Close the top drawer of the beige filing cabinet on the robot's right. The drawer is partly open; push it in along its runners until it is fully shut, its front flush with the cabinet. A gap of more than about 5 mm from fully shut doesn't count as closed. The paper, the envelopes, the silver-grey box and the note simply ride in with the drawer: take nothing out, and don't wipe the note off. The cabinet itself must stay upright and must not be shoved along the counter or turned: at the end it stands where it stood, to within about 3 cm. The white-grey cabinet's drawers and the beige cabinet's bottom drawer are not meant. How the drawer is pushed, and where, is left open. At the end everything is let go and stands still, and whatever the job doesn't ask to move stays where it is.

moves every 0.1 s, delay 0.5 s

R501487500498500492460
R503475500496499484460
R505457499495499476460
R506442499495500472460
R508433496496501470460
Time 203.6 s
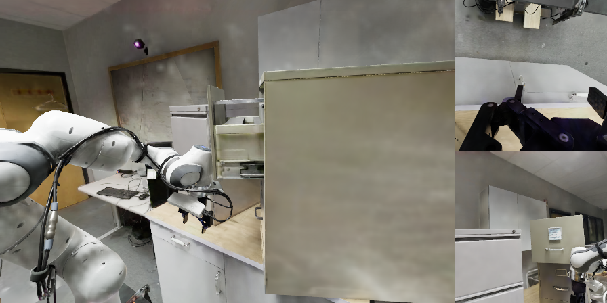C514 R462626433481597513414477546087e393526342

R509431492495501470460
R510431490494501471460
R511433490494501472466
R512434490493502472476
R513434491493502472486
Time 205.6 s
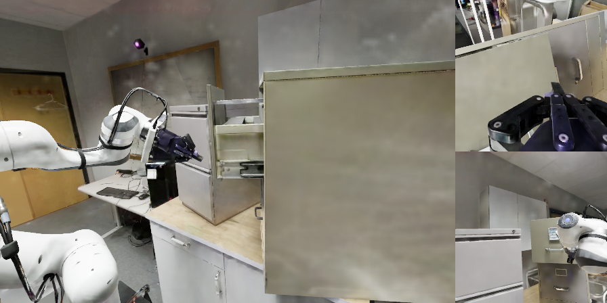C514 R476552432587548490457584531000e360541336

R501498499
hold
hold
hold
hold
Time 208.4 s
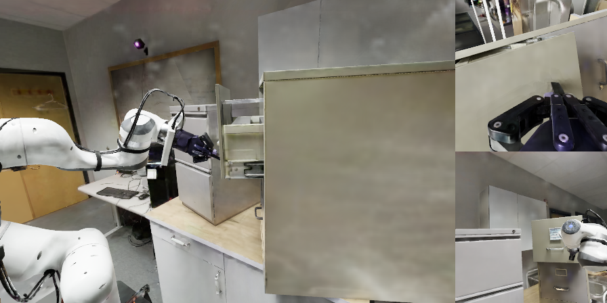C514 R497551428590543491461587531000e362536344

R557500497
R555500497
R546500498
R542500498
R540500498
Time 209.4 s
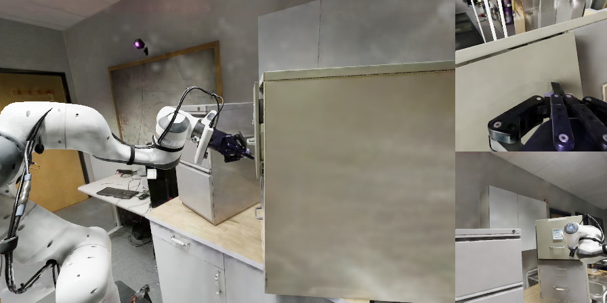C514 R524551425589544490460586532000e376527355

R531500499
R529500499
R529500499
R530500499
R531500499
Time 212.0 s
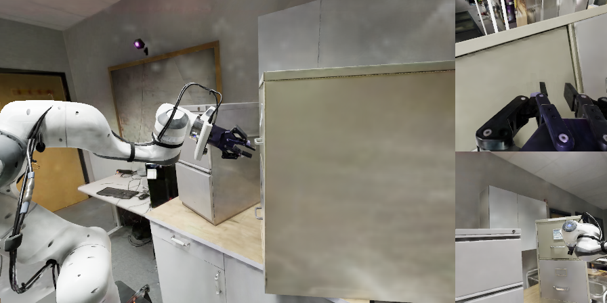C514 R519546427590543491462587532040e375527354

R498502501498500505508
R498503501498500505500
R498503501499500505500
R499501502499500504500
R501500502
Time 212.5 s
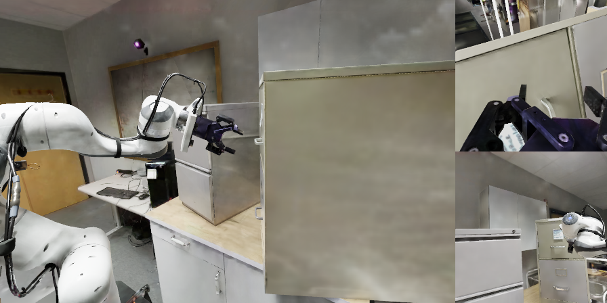C514 R512539427590542491463587532087e370530350

R502500502
R503501501
R502501500
hold
hold
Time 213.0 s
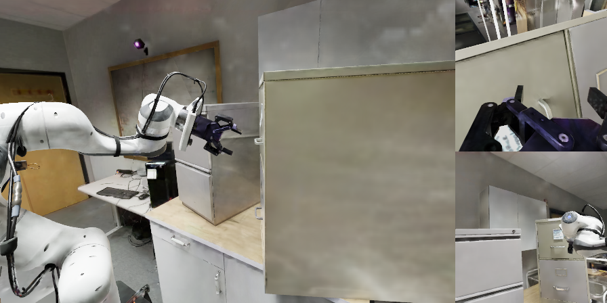C514 R510540427589545490460586531087e370530350

hold
hold
hold
hold
hold
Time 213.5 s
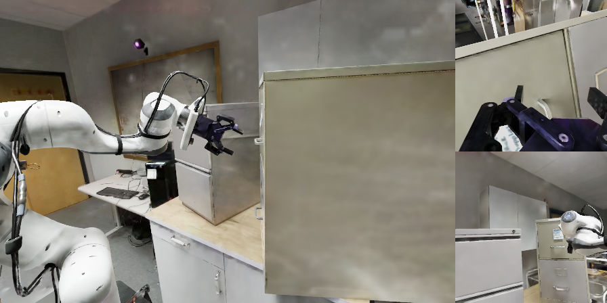C514 R511540427588546490459586531087e372529350

hold
hold
hold
hold
hold
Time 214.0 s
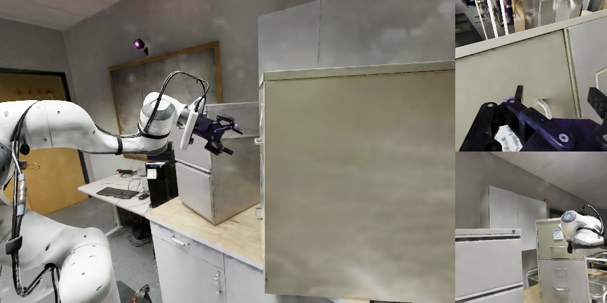C514 R511540427588546490459586531087e372529350

hold
hold
hold
hold
hold
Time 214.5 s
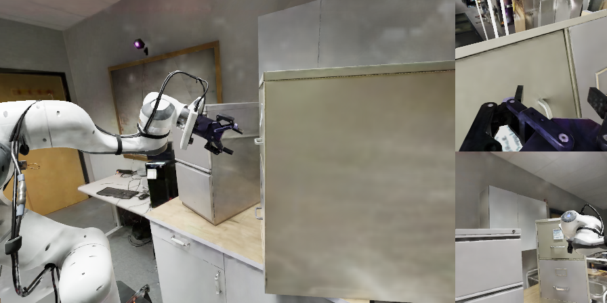C514 R511540427588546490459586531087e372529349

done
